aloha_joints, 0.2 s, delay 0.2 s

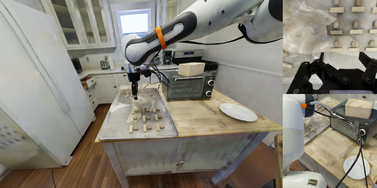R joints 2 50 21 -65 -18 112 -28, 732 203 140, -1 0 -100, -79 61 1, 88. Camera 298 483 428, 71 -53 -47, -63 -78 -7
[0.037, 0.874, 0.370, -1.136, -0.323, 1.953, -0.489, 1.00]

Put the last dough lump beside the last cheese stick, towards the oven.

done
